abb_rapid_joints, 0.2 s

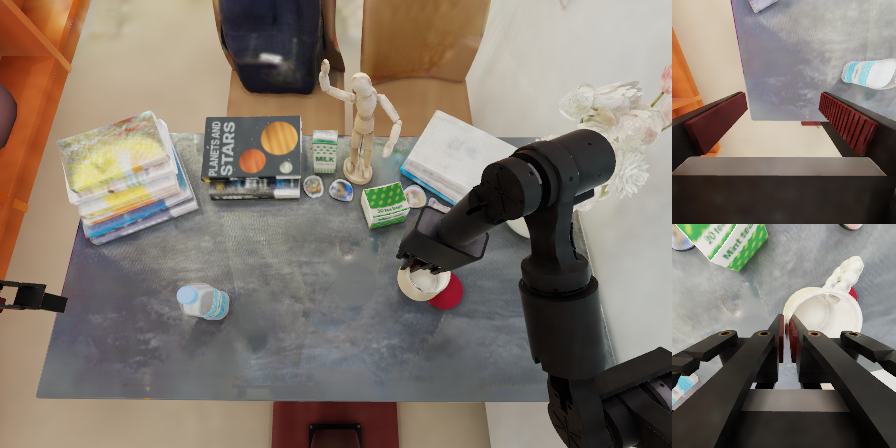R joints -56 99 100 -96 6 121 47, 449 -145 108, 2 6 -100, -42 -90 -6, 6. L joints 51 72 -96 -112 -49 142 -49, 367 465 211, -3 -1 -100, 0 -100 1, 86. Camera 303 1 764, 33 -1 -94, -1 -100 1
T_ROB_R: MoveAbsJ [-56.0,99.1,100.5,-96.2,6.0,121.1,47.4], vmax, fine, tool0;
T_ROB_R: g_MoveTo 5.9;
T_ROB_L: MoveAbsJ [51.2,71.7,-96.0,-112.3,-49.0,142.3,-49.3], vmax, fine, tool0;
T_ROB_L: g_MoveTo 85.6;

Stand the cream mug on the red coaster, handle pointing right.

T_ROB_R: MoveAbsJ [-58.5,99.1,103.4,-99.3,4.2,122.1,56.7], vmax, fine, tool0;
T_ROB_R: g_MoveTo 0.0;
